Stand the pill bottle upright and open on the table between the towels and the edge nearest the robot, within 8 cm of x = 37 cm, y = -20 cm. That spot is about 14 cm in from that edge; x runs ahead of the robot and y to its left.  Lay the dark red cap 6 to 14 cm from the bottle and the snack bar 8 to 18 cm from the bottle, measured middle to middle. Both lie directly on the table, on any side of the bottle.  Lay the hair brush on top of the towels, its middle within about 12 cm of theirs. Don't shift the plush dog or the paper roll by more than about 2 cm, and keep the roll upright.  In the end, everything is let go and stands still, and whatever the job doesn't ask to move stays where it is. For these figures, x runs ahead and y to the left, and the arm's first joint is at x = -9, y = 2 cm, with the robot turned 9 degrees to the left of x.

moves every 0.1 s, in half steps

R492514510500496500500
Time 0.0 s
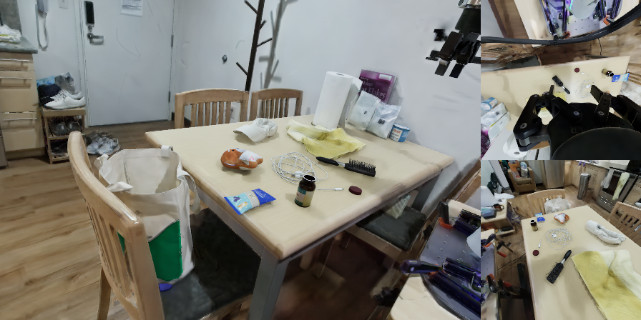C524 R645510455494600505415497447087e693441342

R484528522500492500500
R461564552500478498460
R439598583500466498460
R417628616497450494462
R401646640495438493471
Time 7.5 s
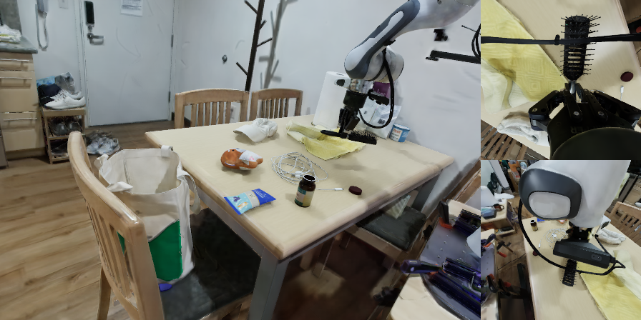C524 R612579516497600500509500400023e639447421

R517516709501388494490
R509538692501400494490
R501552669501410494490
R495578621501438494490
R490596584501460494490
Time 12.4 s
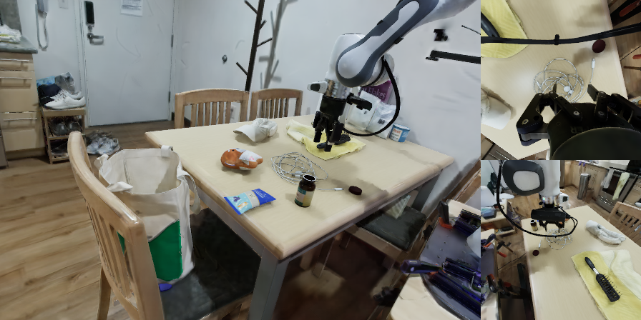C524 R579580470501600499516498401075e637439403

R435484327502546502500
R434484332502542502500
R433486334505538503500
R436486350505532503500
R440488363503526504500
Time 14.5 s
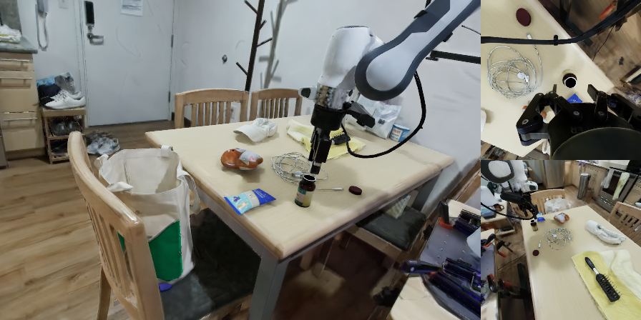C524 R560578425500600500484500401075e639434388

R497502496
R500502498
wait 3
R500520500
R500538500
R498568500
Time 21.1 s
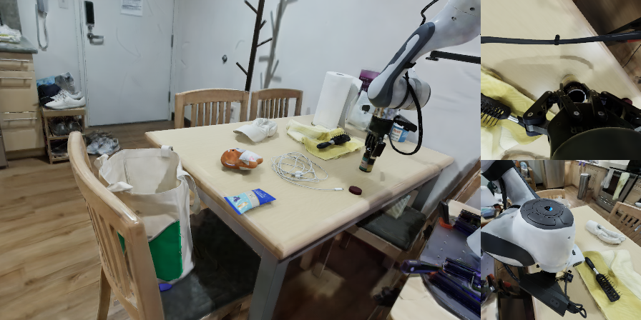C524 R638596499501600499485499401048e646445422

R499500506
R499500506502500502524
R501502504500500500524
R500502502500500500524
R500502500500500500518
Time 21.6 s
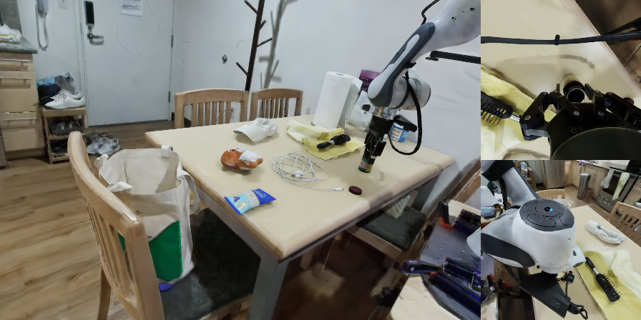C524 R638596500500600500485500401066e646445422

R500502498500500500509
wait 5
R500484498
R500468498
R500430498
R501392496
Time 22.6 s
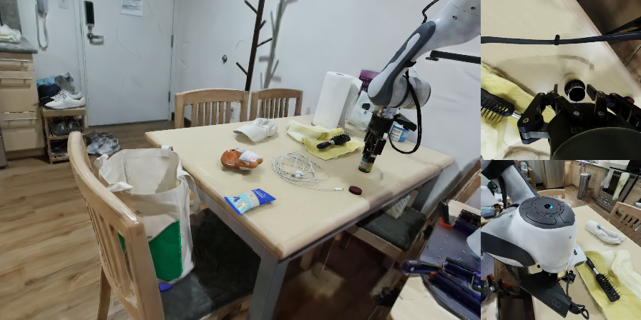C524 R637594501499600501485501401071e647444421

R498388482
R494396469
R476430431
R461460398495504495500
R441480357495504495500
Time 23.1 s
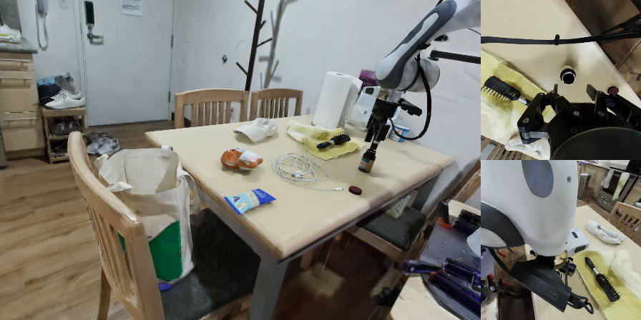C524 R633581496498600501486501401071e651437410

R428488331497502494500
R419496318
R416504313
R425528327
R437552343
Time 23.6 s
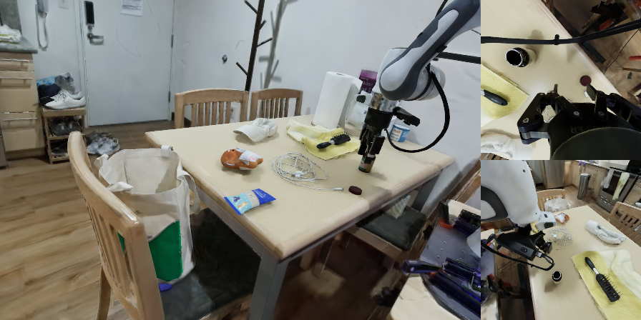C524 R616585467500600499487499401071e650433399

R459552384
R476546417
R491528455
R498514478
R502506487
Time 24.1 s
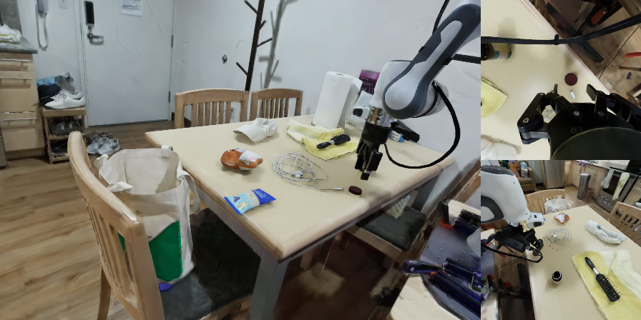C524 R611592455500600500487500401071e647434399

R500502490
R500500490
R502502489
R502500489
R502500491
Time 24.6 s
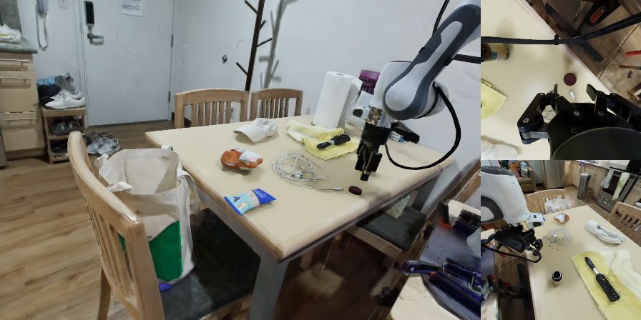C524 R611592454500600500485500401071e647434399

R504498497
R504498501
R505496503
R502496502
hold
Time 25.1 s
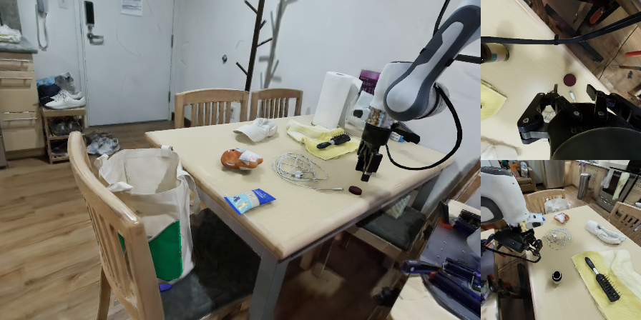C524 R611592454501600500485500401071e647434399

hold
hold
hold
hold
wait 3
R500514502
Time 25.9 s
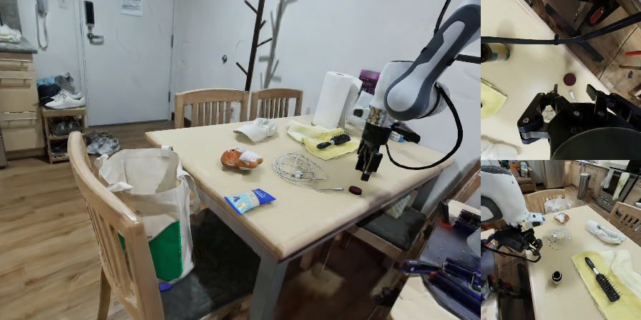C524 R611592454500600500485500401071e646434399

R501528506
R501550506
R499572506
R499578506
R499576506
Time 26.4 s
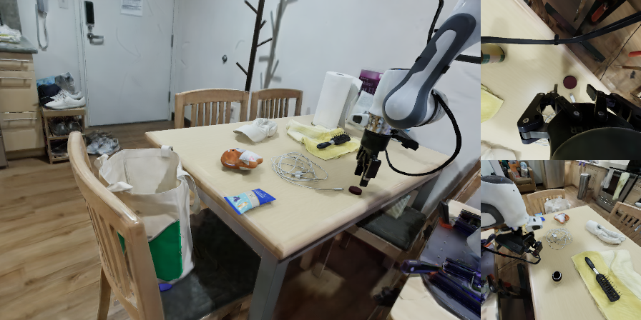C524 R611598453501600501485501401071e643436402

R498562511
R495550515
R493538516
R493532516
R492526510
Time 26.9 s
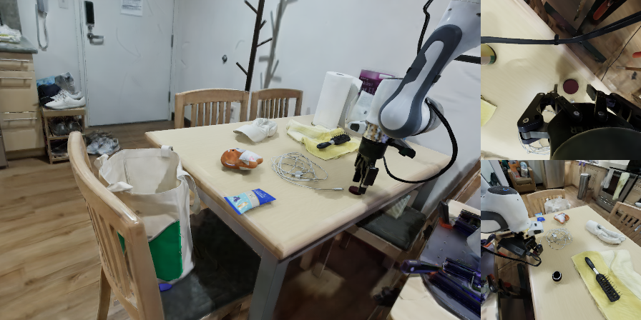C524 R612603453501600501484501401071e639439407

R493522504
R493520504
R493520505
R495518507
R495518507
R497518507
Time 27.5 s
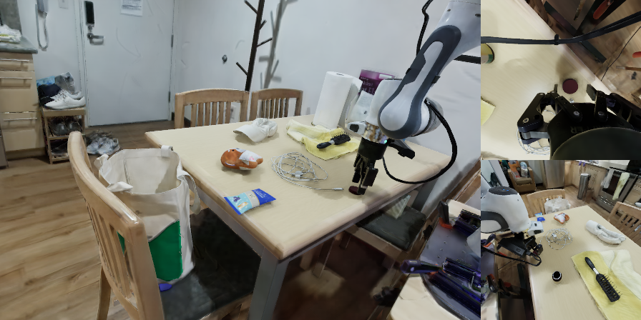C524 R611603452501600501485501401071e638440408

R497518507
R497518507
R498514509
R497510507
R497504505
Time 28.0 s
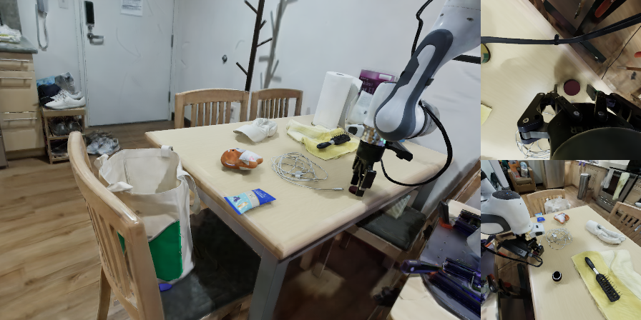C524 R611606453501600500485500401071e637441410

hold
R500496498
R500494498
R502496498
R502496498
R502496498
R502496498
R502496498
R502496498
R502494498500502502460
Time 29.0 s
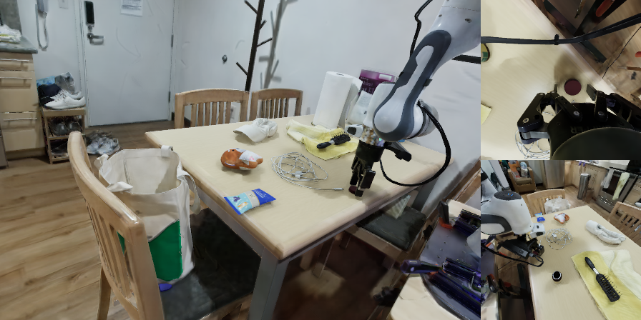C524 R611606453500600500485500401070e637442411

R502494498500502502460
R502494498500500500460
R504494497500500500460
R503480495500500500460
R503466495500500500460
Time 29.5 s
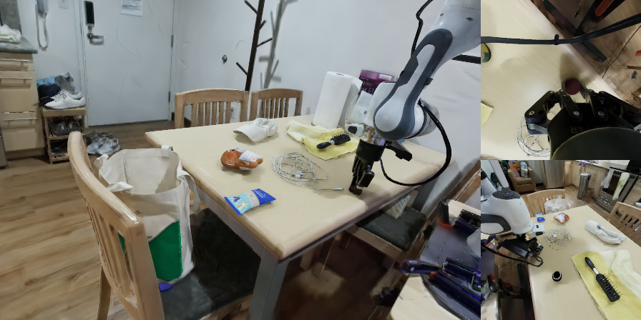C524 R611605454500600501485500401040e638441409

R504438507500500500460
R504414520498500498460
R507422554
R506440584
R509466629
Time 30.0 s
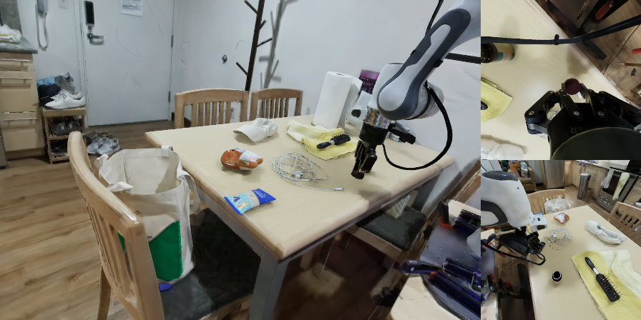C524 R611593461498600501484501401040e645436403

R511490661
R514508677497498494490
R513522679497498494490
R509538647495498493490
R503548618495498493490
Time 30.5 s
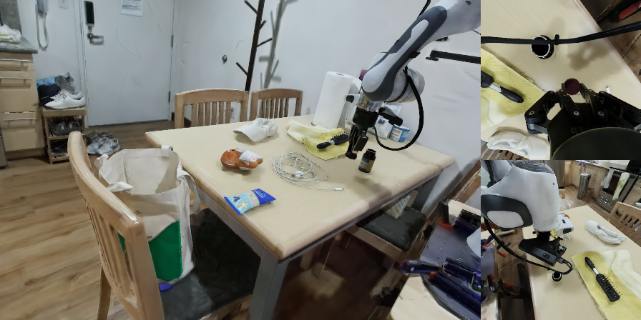C524 R614589489498600502484502401040e644440412

R497570576495498495490
R495586546495498495490
R492588524495498495490
R491580518
R489566516
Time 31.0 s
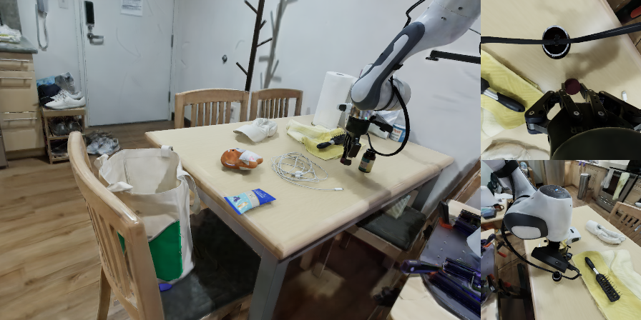C524 R614599494500600500485500401040e640447421

R491552518
R491538518
R493530516
R493526516
R493524514
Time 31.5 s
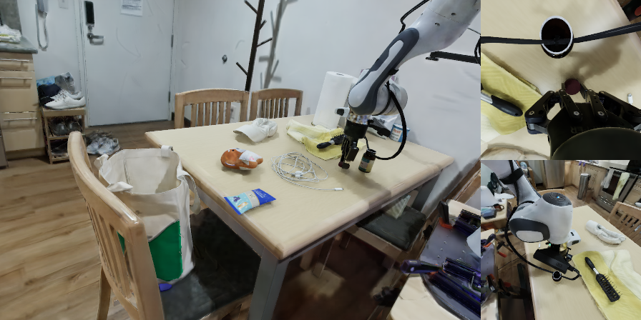C524 R614602494500600500485500401040e638450424

R494524513
R494524513
R494524513
R494522511
R496516509500500500523
R497510505500500500523
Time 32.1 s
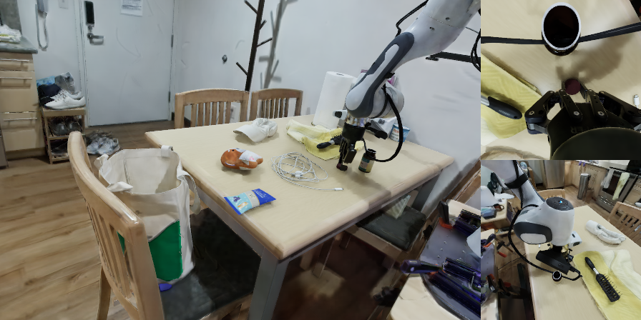C524 R613605496500600500485500401043e637452426

R498502502500500500523
R500496500500500500517
R502494498500500502509
R502494498
R501494496
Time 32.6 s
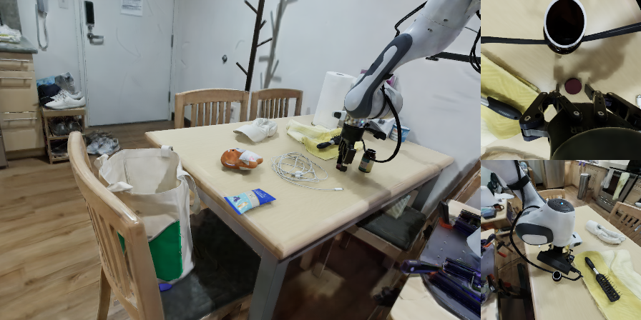C524 R613606497500600500485500401064e637452427

R501494496
R501494496
R501494494
R501494496
R501494496
R503494495
R503496493
R503498493
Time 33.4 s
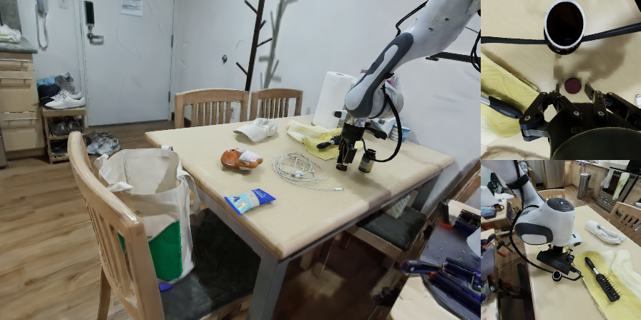C524 R613605497500600500485500401064e638452426

R501500496
hold
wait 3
R500482502
R500464502
R488430490500498498500
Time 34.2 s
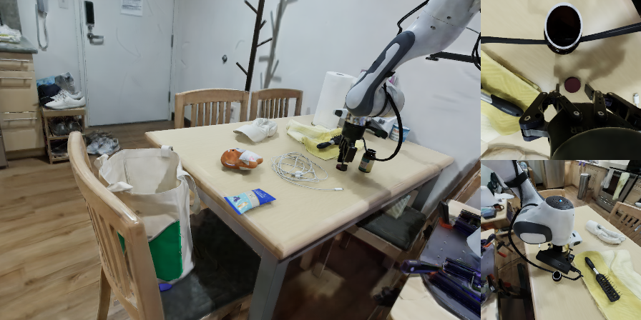C524 R613603497499600501485501401064e638450425

R479400476498496498500
R448410441497490496500
R419430412497484496500
R389462381497478494523
R371486362498474492523
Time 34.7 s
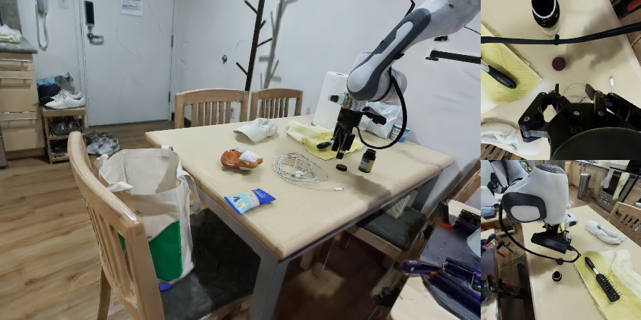C524 R598590486497600500495500400071e639443414

R364498358498468492521
R361500362501462494512
R362500370501458494500
R363498376503456495500
R364500378503456495500
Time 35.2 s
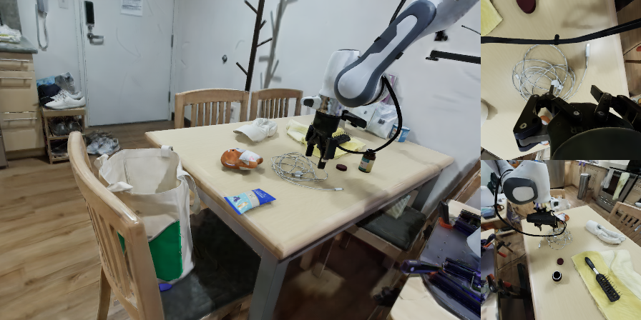C524 R570590458498600498523499403087e632442406

R358498381503454495500
R353500384503456495500
R349504387503456493500
R347512387503462493500
R345518388503466493500
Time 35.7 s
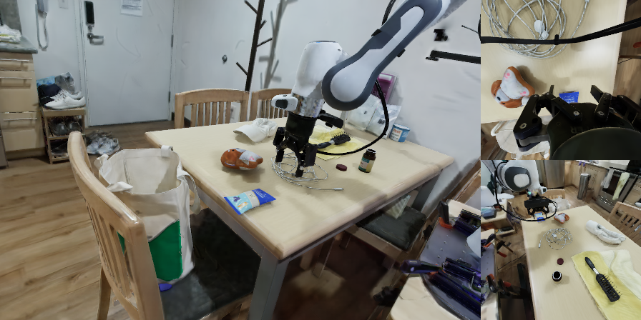C524 R544587432497600499552501414087e625443399

R354524398503472493500
R362526409502478491500
R392526438504486491500
R417526463505492493500
R449524490505498493500
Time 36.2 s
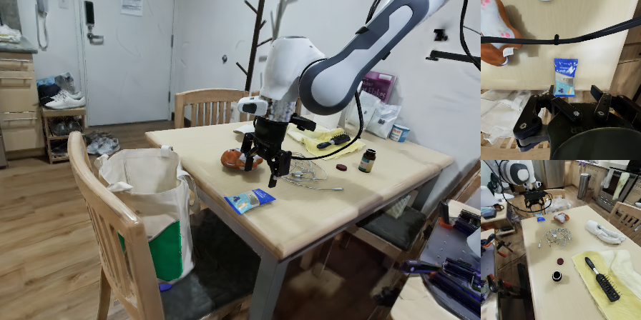C524 R523588414497600498564500423087e615449397

R473522505505502493500
R486520513505504493500
R490518512505504493500
R492516512505504493500
R494516511505504493500
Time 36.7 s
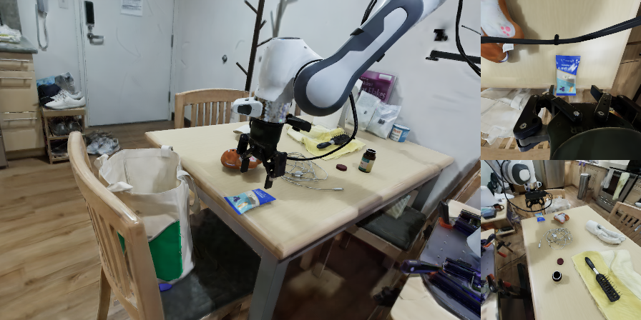C524 R522589414498600498564500423087e613450397

R492516510505504493500
R493512507
R494508503
hold
hold
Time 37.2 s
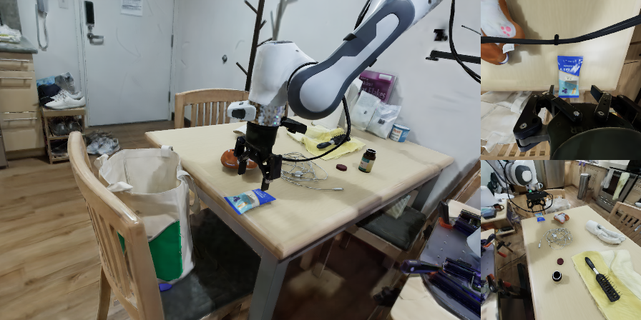C524 R520591415501600500563499422087e611453398

R504496499
R504496501
R504496501
R504496499
R504496499
R504496499
R504496499
R504496499
R503512504
R500528510500496500500
R500554510
R498580509
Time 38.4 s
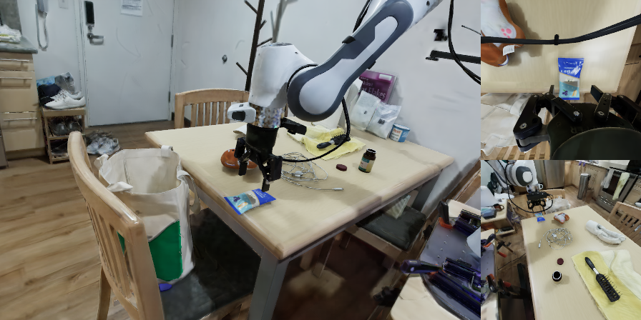C524 R521593417502600501563499422087e610454398

R493586504
R488582502
R482564502
R478548502
R478532502499500506500
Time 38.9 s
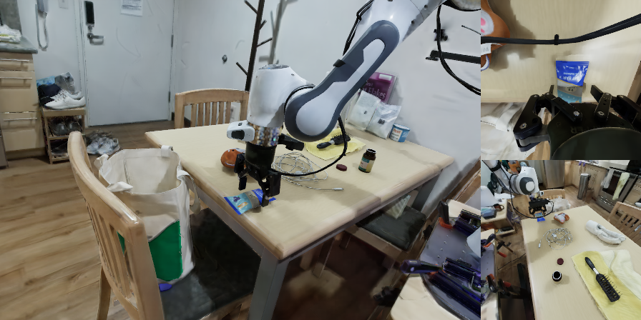C524 R523604417503600500564498423087e606459400

R478526504499500506500
R484520499
R489518496
R489516496
R491516496
R491516498
R491516498
R491516498
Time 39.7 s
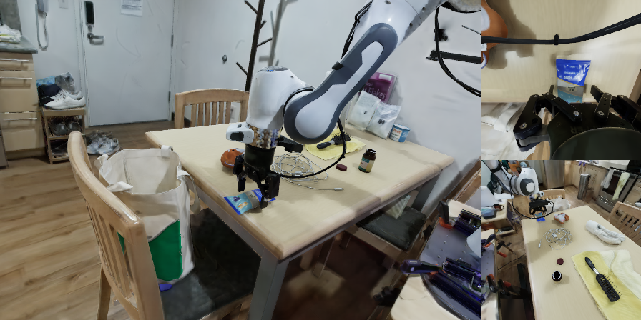C524 R522605416502600500564499423087e605460400

R491516498
R494514499
R496510499
R498504500
hold
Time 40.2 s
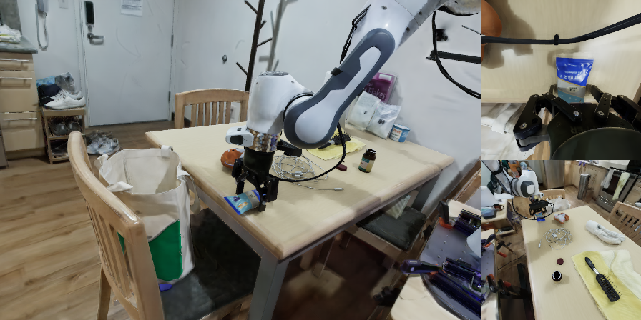C524 R521607416500600499564499423087e604461400

hold
hold
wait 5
R500496500502500500460
R500498500502500500460
R500498500500500500460
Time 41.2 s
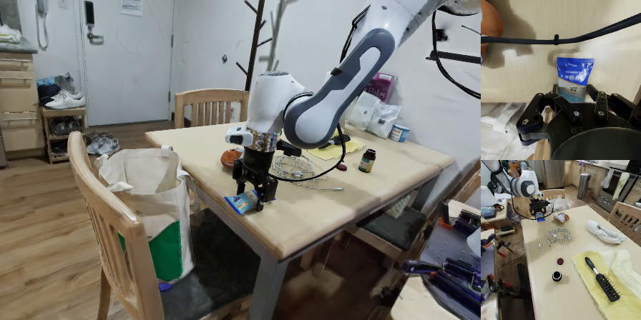C524 R521607416500600500564500423072e604461400

R500498500500500500460
R502480500500500500460
R502464500500500500460
R513434506500500500460
R529410511
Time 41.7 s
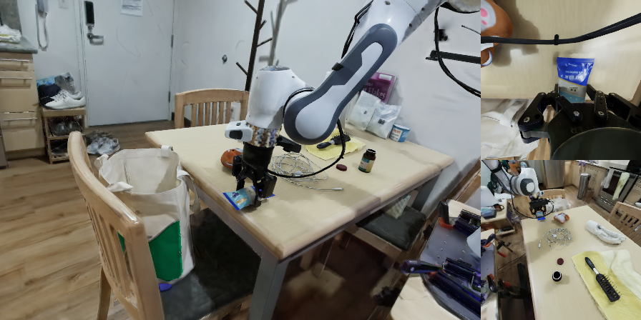C524 R520603417499600501564502423069e606459400

R571422527
R610440542
R652466560495500495490
R679484571493498497490
R686490577494498499490
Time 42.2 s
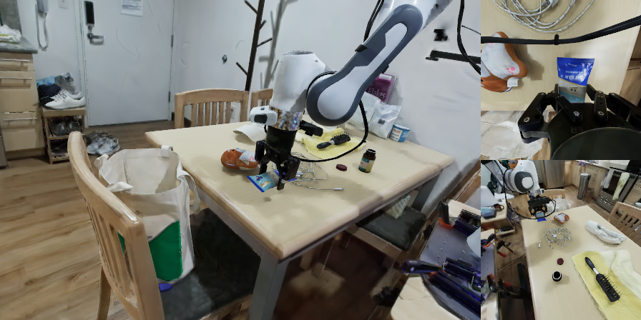C524 R535595427501600502563501422069e616450401

R690492577494496503490
R688488573494496503490
R683486572497496505490
R681484572497496505490
R677484573
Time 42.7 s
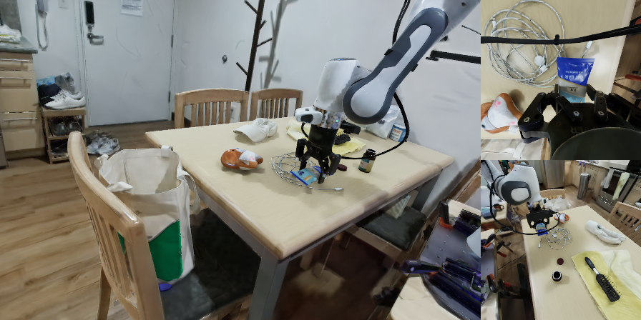C524 R572595447502600501563499422069e632442405

R676486575
R674486578
R672488578
R670490579
R652490570
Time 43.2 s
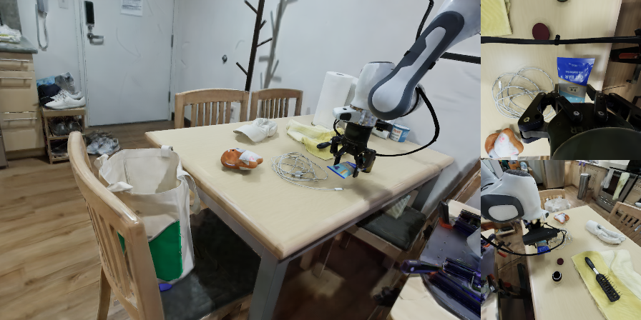C524 R604595464502600500563499422069e644438408

R632492562
R592496541
R560500525
R528524507
R510548498
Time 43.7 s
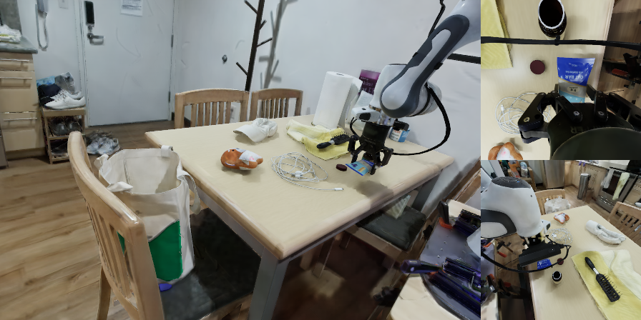C524 R620595471501600500563499422069e650438411

R503560495
R502568498
R502558500
R501548504
R498532509
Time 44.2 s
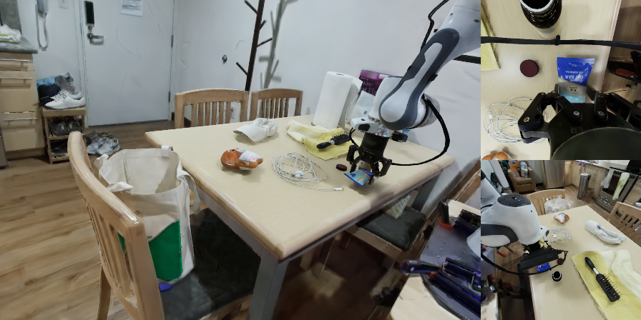C524 R621603469500600499562499422069e647442417

R496522511
R496516511
R496512511
R498512511
R498512509
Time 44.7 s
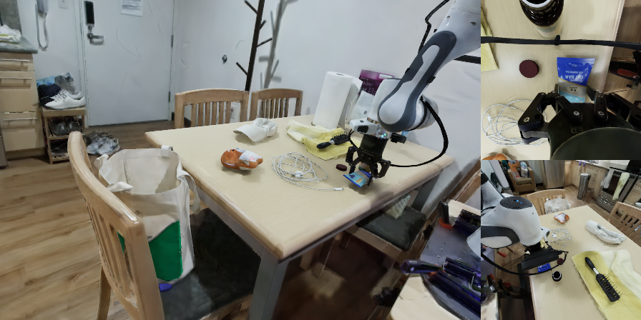C524 R620605470500600500562500422069e647443419

R500512508
R499512506
R499508506500498500518
R499506504500498500518
R498502502500500500518
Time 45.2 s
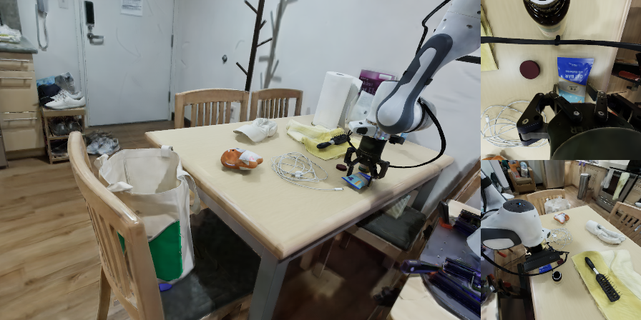C524 R620606471500600500564500423079e646444420

R500498500500500500513
hold
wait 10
R502480498
R502464498
R498418482
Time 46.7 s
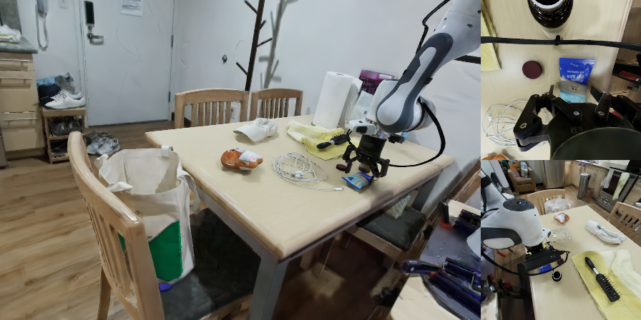C524 R620605472500600500564500423087e647443418

R499378464
R496344438
R496324417
R504320426
R511324443
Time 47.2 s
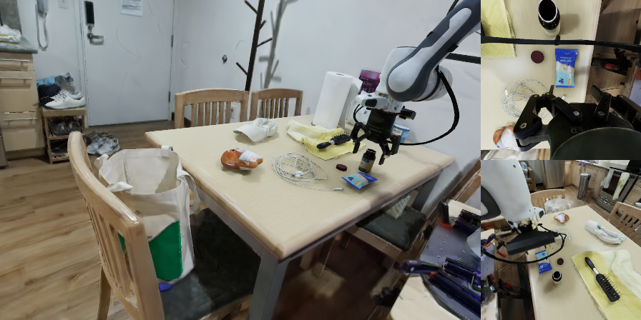C524 R617583465500600499564499423087e654432397

R513374463
R509426474
R504472477
R500498482
R497506486
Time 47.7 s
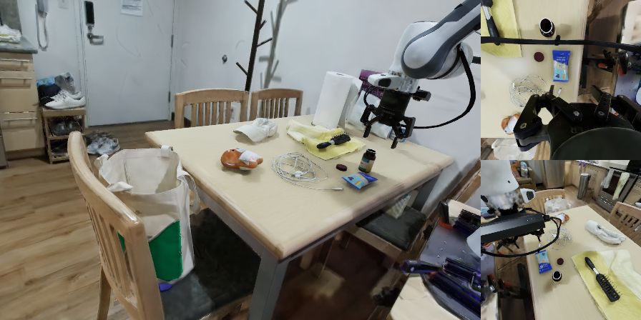C524 R620567461501600501564501423087e661428378

R494504489
R495502493
R495500497
hold
hold
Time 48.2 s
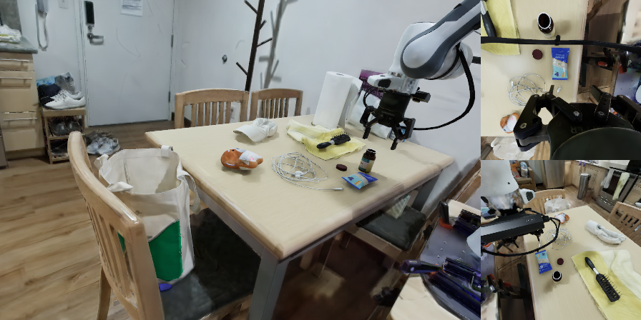C524 R619567460500600500564500423087e660428378

hold
R503498504
R503498504
R503498504
R501498504
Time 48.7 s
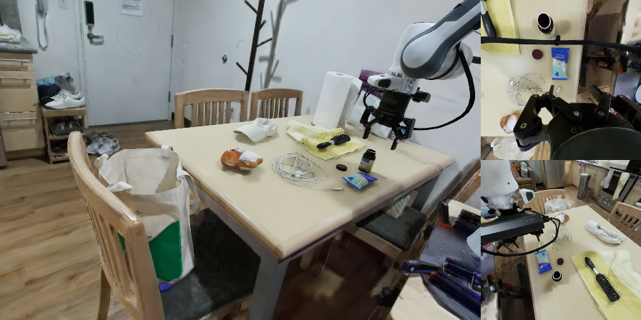C524 R619567460500600500564500423087e660428378

R501498504
hold
hold
hold
hold
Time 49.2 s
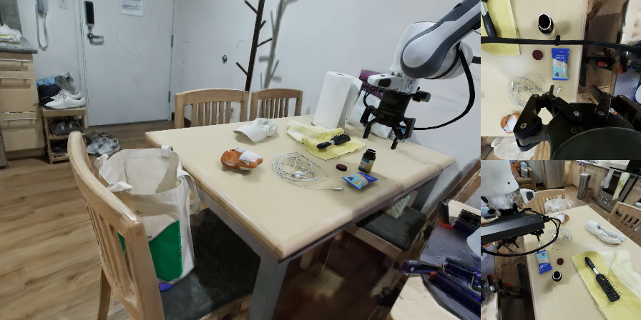C524 R619567460500600500564500423087e660428378

hold
hold
hold
hold
hold
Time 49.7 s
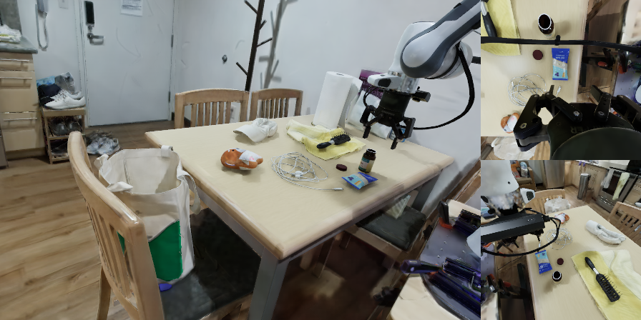C524 R619567460500600500564500423087e660428378

done
